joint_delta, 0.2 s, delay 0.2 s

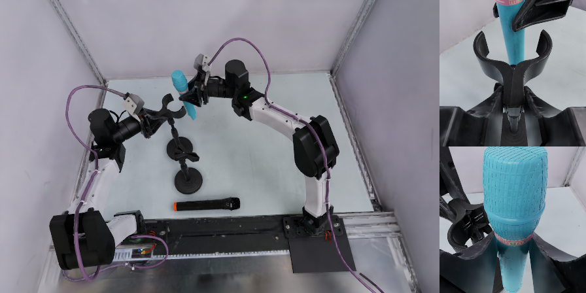R joints 36 113 92 20 -44 -3, 394 123 294, 17 98 -2, 98 -17 4, 34. L joints 5 64 39 16 54 6, 328 197 259, 64 -77 -6, -77 -64 1, 19. Camera -181 15 937, 49 -1 -87, -4 -100 -1

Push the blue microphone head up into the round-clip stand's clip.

R499489505518493500466 L500503496499500501481
